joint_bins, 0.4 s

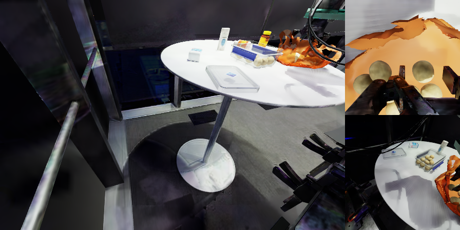R joints -26 38 -13 -88 11 121 30, 562 -415 51, -1 2 -100, 94 33 0, 57. Camera 300 522 226, 63 -44 -64, -54 -84 4

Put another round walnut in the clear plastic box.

128 131 129 126 129 133 128 165
